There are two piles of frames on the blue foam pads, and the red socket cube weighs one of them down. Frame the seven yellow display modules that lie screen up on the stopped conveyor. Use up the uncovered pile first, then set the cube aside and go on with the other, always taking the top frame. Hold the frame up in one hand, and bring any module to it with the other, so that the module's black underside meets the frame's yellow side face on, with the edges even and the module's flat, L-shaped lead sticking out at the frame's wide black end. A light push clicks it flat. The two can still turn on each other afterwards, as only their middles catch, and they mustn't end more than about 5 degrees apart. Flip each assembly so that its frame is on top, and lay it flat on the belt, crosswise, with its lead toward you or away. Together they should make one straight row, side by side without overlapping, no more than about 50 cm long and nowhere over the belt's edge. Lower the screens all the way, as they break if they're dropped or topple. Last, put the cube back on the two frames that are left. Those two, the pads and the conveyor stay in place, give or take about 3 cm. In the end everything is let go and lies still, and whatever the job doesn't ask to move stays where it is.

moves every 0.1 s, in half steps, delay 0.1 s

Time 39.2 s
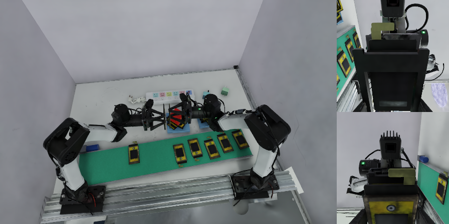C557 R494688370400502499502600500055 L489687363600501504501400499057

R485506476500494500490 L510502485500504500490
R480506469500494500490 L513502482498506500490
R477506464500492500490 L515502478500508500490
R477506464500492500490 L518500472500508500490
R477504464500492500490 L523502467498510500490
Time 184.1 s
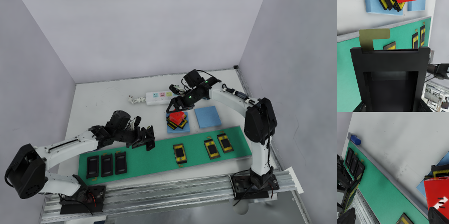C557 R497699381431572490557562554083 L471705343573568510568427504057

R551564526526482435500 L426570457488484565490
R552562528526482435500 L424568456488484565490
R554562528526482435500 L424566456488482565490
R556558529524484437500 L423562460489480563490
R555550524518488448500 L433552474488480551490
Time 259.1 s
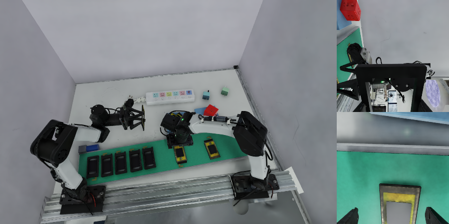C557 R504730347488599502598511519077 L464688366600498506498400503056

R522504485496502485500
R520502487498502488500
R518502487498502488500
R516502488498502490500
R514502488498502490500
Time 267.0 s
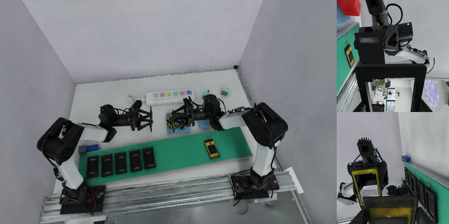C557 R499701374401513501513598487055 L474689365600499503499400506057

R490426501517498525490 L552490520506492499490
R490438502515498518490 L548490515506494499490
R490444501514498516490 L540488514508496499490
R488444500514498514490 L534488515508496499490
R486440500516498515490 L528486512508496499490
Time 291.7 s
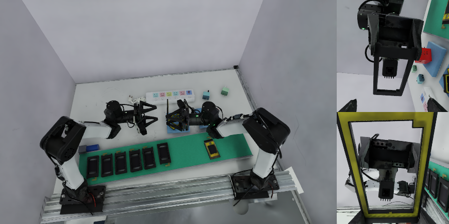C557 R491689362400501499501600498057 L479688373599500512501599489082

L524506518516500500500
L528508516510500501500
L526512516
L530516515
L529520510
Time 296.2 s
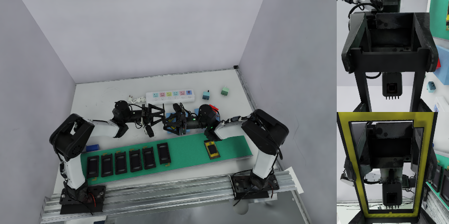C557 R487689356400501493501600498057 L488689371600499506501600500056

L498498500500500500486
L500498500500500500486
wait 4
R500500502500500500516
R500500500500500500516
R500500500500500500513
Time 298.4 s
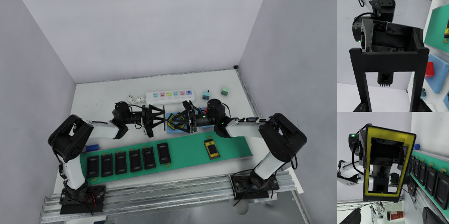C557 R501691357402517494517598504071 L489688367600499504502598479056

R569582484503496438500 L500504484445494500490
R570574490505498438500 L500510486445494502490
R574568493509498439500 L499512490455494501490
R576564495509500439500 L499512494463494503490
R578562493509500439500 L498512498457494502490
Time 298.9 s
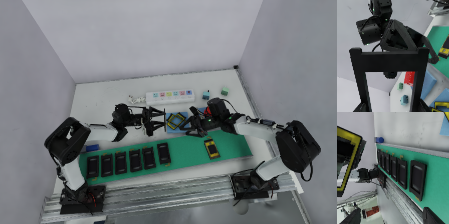C557 R513704353413550493549587507071 L489688364600500505502589455056

R578560493509500439500 L498512500445496500490
R580556496511500439500 L498510500410496497490
R579554498511500439500 L498510500380496494490
R579550498511498439500 L498510500356496493490
R579548500511500439500 L498510500345496493490
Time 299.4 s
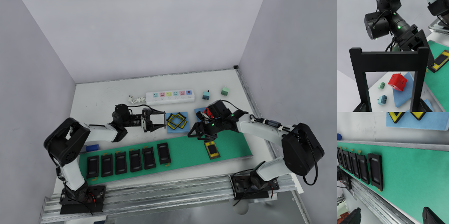C557 R526715351436576496576564511071 L489688364600501505504558419056

R575546497511498439500 L498508500339498492490
R574546495511498439500 L498508500335498492490
R572542494511498441500 L498508502339498492490
R567538498510498447500 L498508502354498492490
R559534501509500455500 L498508502376496494490
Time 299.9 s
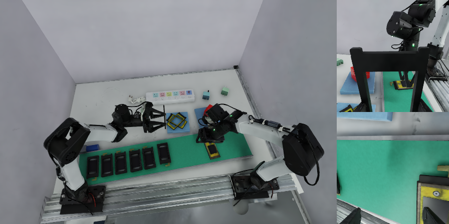C557 R538723349463593502592536516071 L489688363600501505505472404056

R553530500506500460500 L498506502392496494490
R545530499503500464500 L498506502408496496490
R541530494501500468500 L498506500420496496490
R540530492498500469500 L498506500432496496490
R538528491498502471500 L498504500440496497490
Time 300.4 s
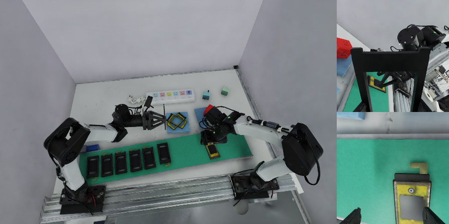C557 R543725350478597507596521518071 L489689363600502505505425434056

R534526491496502475500 L498504500456496497490
R534528489496502475500 L500504500436496497490
R536530487494502475500 L500502500412496495490
R534528487493502477500 L498502500412496495490
R530526486493502479500 L498502502416496494490
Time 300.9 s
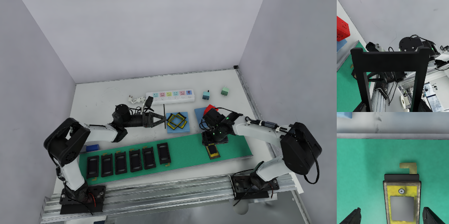C557 R546727350485598509597513519071 L489689363600502505504405469056

R526522488492502483500 L498502502424496495490
R522520487492502485500 L498502502446496496490
R522520487492504487500 L498502502466496497490
R522520487492502487500 L498502502484496498490
R520518489494502489500 L498502502494496499490
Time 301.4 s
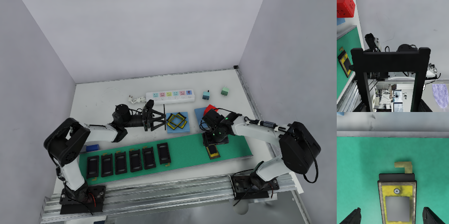C557 R547728349489599508598510519071 L489689363600502505502400501056

R513512492495502491500
R507504497
hold
hold
R496496501 L500496500
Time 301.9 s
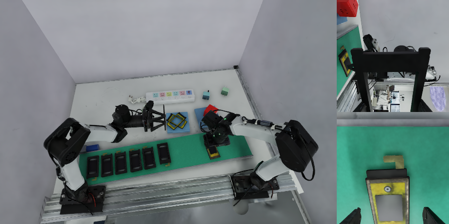C557 R549730348493600506598506518071 L489690363600503506503400503056

R495496503 L500494498
R495496503 L500494498
R495496503 L500494498
R497496504 L500494500
R497496504
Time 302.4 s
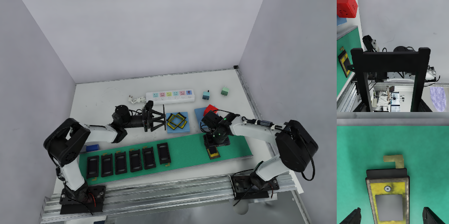C557 R549730348493600506598506518071 L489689363600502507502400502056

R497496504
R497496504
R497496504
R495500503
R495502503500496500500
R493510505496492497500
R489516504495490495500
R489522504493488493500
R489520504493488493500
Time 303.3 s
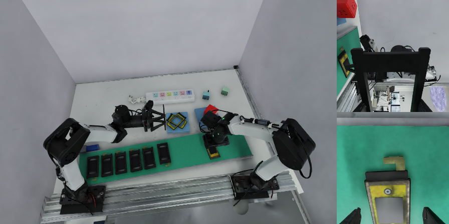C557 R549732348495600504598504519071 L489689363600502507502400502056

R491516503495490495500
R491514503497492495500
R494516501495492495500
R493514503496494497500
R495512503496494497500
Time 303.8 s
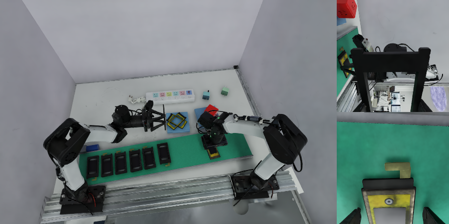C557 R549735348499600499598501521071 L489689363600502507502400502056

R495508503
R493504503
R493502505
R493502503
R493502503
R493502503
R495502503
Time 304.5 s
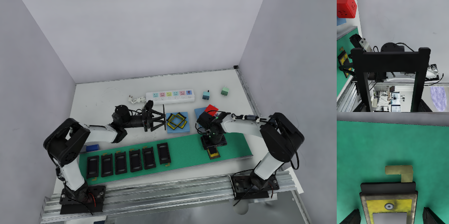C557 R549736348501600498597500523071 L489689363600502507502400502056

R495502503
hold
hold
hold
hold
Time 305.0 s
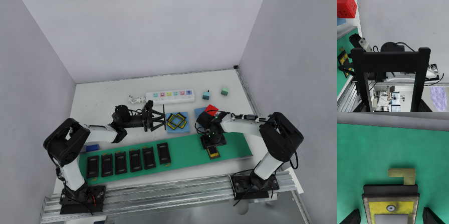C557 R548736348500600498597500524071 L489689363600502507502400502056

R498502500500500500469
R498502500500500500469
R502502498498500500480
R502502498498500500486
R502502498498500500486
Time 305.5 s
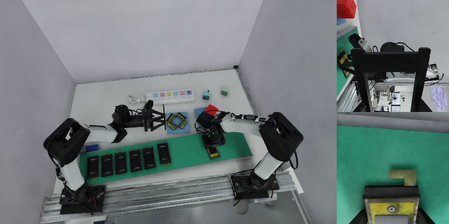C557 R548736349500600498597500524055 L489689363600502507502400502056

R502502498498500500486
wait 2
R502496498500502500490
R502492498502502502490
R502478498505502505490
R502466498507502507490
R502454498507502507490
R502442498507502507490
R498438498505502509490
R494436499502502512490
R479434507498504524490
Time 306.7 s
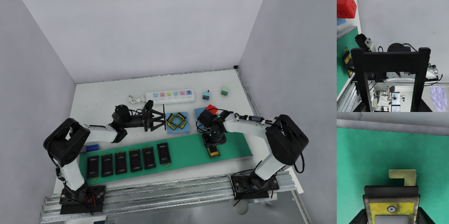C557 R547731349497600501597503524055 L489689363600502507502400502056

R468434511497506536490
R457436518495506548490
R450436521494506554490
R440432525495506560490
R429428530496504566490
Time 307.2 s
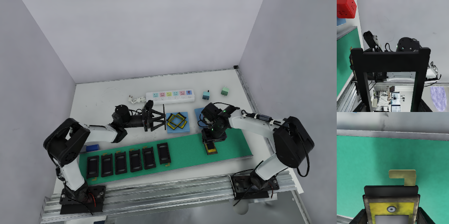C557 R542724351477597496595524519055 L489689363600502507502400502056

R422422533498504570490
R420420535500504571490
R420416537501504573490
R418412536501506573490
R422412537499508575490
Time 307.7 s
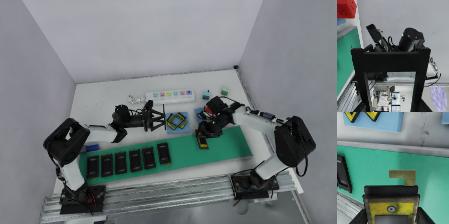C557 R532718355449586493585551514055 L489689363600502507502400502056

R424414533497508574490
R427418532495506572490
R431424526493506572490
R431428526491506572490
R435430527491506572490
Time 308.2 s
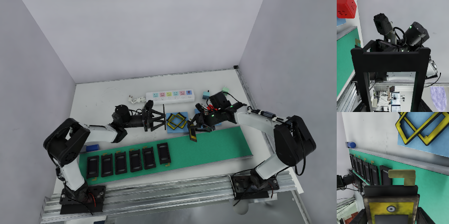C557 R520708362422562496561579508055 L489689363600502507502400502056

R435424529491504572490
R437418531495504572490
R439410531497502572490
R439406527499502573490
R442404522500500569490
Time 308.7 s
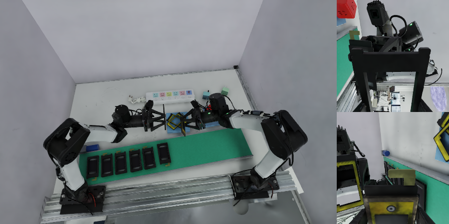C557 R509704368405532499532595496055 L489689363600502507502400502056

R442400512502498565490
R448408496506496553490
R461418488508496540490
R472426488512496530490
R479434493513500524490
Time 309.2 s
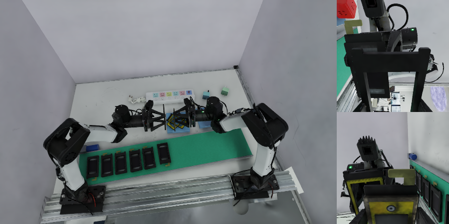C557 R499697371400507499507599491055 L489689363600502507502400502056

R480446499511500518490
R480454501510502516490
R477454503510502514490
R481454503510502512490
R485456504510502512490
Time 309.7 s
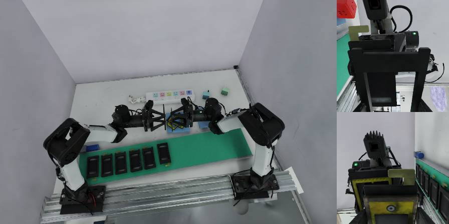C557 R496695370400502497502600492055 L489689363600502507502400502056

R491456505510504512490
R493460503509504509490
R495460503509504509490
R496460501509502509490
R496462501509502509490
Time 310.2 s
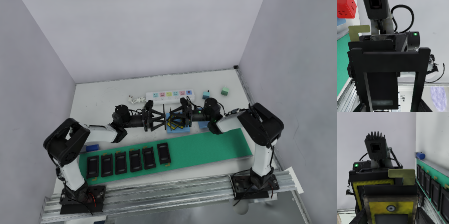C557 R495695370400502498502600492055 L489689363600502507502400502056

R498464502509502509490
R500470500507502507490
R500478500505500505490
R502484498
R502488498
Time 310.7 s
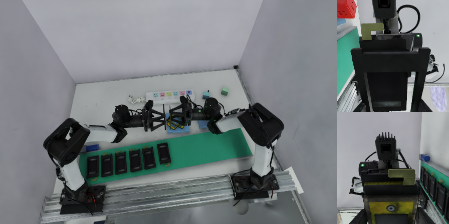C557 R494691371400498499498600495055 L489689363600502507502400502056

R502494498
hold
R500504500
R500506500
R500506500
R500506500
R500506500
R500506500
R500506500
R500506500
R499506496 L503500496
R495508491500498498490 L505500495500502500490
R496508489 L505502493
R494510487 L505500491
R492510485498496498490 L508500489500504500490
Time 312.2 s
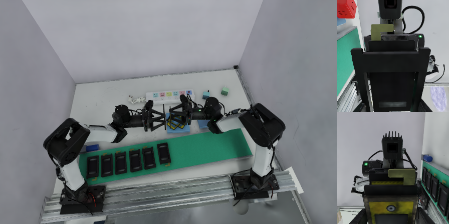C557 R494689370400497499497600497055 L489689363600502507502400502056

R492508485 L510500487
R492508485 L511500483
R492508485500496498490 L513502484500506500490
R487508480 L515502480500506500490
R482508473500494498490 L518500474500508500490
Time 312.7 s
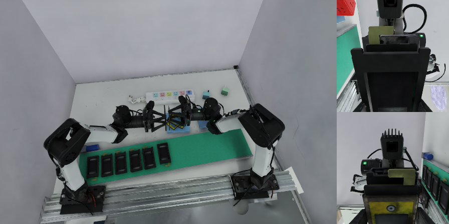C557 R493689369400497497497600497055 L490689362600502505502400502056

R480508469500494498490 L521500471500508500490
R480508469500492498490 L521502469500510500490
R477506464500492498490 L525500465500510500490
R474506460500490498490 L530498462500512498490
R467504451500486498490 L537498453500514498490
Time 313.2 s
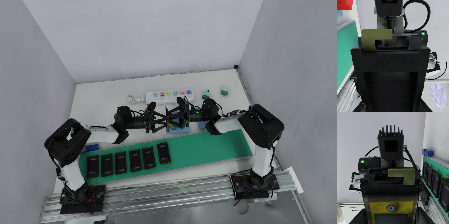C557 R492689366400497495497600496055 L491689360600502503502400502056

R460502441502484500490 L545496444500518498490
R460502441502484500490 L544496446500518498490
R462502444502484500490 L542496446500516498490
R469504453502488498490 L535496457500514498490
R474504460500490498490 L530498464500512498490
R477506466500492498490 L525500467500510498490
R480506471500492498490 L522500473500508500490
R480506469500492498490 L523500471500508500490
R484506473500494498490 L518500476500508500490
R487508480 L515500480500506500490
R490508484500496498490 L510502485
R492508487 L508502489500504500490
R492508487 L510502489
R492508487 L510502487
R492508489 L510502487
R492508489 L510502487
R492508489 L510502487
R492508489 L510502487
R492508489 L510502487
R492508489 L510502487
R492508489 L508502489
R492508489 L508502489
R494508489 L508500489
R494508489 L508502489
R494508489 L508500489
R494506489 L508502489
R494506489 L508502489
R494508489 L508502489
R494508489 L508500489
R498504498500500498514 L502500498500500500490
R505502509500502500514 L495500505
R506502513500504500512 L497500506
R511500518 L495504505
R526502530500510500500 L493504509
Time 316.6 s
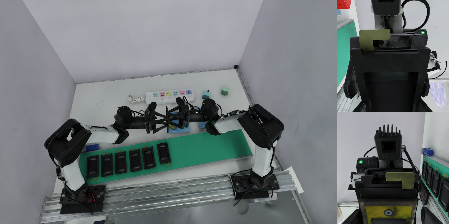C557 R491690366400498494498600496067 L492688359600502503502400501057

R540502540500512500500 L490504511
R560508547503510494500 L486504510
R575512552506508489500 L480504509
R580522546511502477519 L477510507499496508490
R580528536517494468519 L475516502498494516490
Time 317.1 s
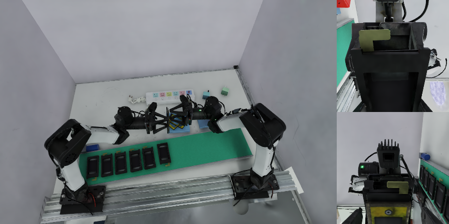C557 R496690371400500497500600499071 L492688359600502502502400501057

R574534529520488461513 L482528495496492530490
R573538527523484457500 L489536490496492540490
R577548524521482453500 L498552486494490552490
R581560514518482450500 L506562485493490558490
R586564507514480447500 L509568481495490562490
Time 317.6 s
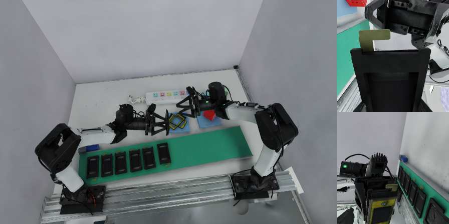C557 R507692380403524493522595520087 L493691356598522503521402504057

R589566501512480447500 L505572482495490564490
R591572501512482445500 L498574484494488566490
R593586502509484443500 L496572483494488568490
R595588502507484442500 L494572483494488568490
R596580506509484443500 L492576485494488568490
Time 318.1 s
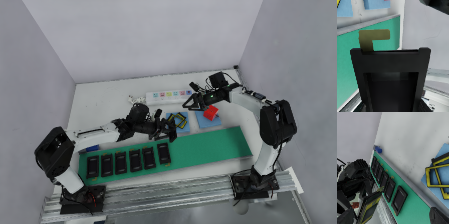C557 R517697383414550489543581540087 L499697350585552505552415506057

R596572510513484443500 L490590486492488570490
R596568510513484443500 L486600484489488573490
R595566512514486445500 L484600483489488573490
R597564514514486445500 L485590482491488573490
R598564519514488445500 L482584483491488572490
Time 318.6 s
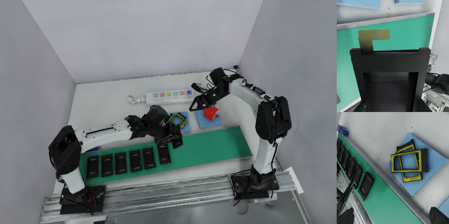C557 R527703386431572490556561556087 L503705345565576505575435509057

R600562523514488445500 L478582483491486573490
R597560525514488445500 L474584482491484573490
R600560523514490445500 L471584479491484575490
R598556523514490445500 L464582481489484571490
R592552522513492451500 L458574482490484565490
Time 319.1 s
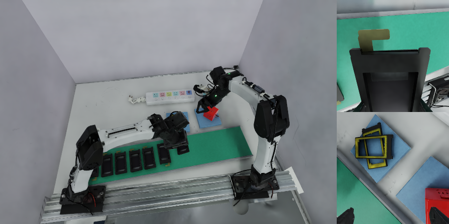C557 R539711391457590498563531572087 L511714340534594504593466511057

R582546518510494457500 L449564486491486557490
R573542513507496465500 L446556494493486547490
R565540510503498468500 L450548497494488540490
R561538509502500474500 L453544501495490534490
R558538507500502476500 L457542502496490530490
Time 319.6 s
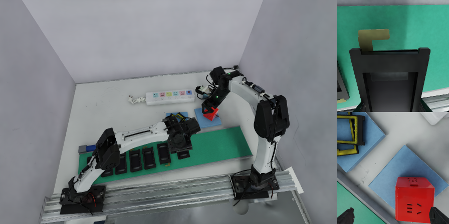C557 R546713395473596505562513578087 L510720338517599502598483514057

R554538506499504478500 L462540500496492528490
R552540504499504480500 L464540501496492524490
R552540502499504480500 L465540503497492522490
R547540497496504483500 L465538505497494520490
R541536494494506487500 L467534505497494520490
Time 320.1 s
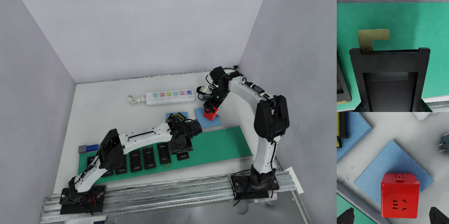C557 R550715397482598510560503580087 L509722337512599501598488515057

R537532493491506491500 L467532505499494518490
R534530491491508493500 L469530505499494518490
R534530491491508493500 L469526505500494516490
R532530491491508493500 L469526505498494516490
R528528490491508495500 L471524506498494516490
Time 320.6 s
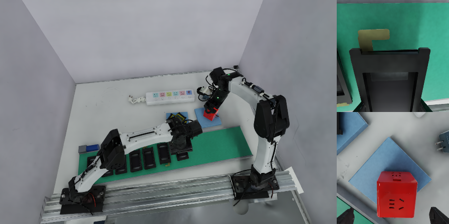C557 R551716397484598510559501580087 L508724337509600502598491515057

R523522493493506495500 L475522504498494512490
R515514496494506497500 L483512506499496508490
R505508497 L493502505
R499502496 L496498501
hold
